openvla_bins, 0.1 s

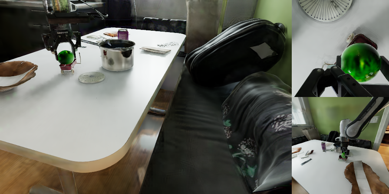R -332 -165 753, -5 86 50, -80 27 -53, 65. Camera 314, 3 -87 -50

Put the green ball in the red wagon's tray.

128 128 128 128 128 128 72
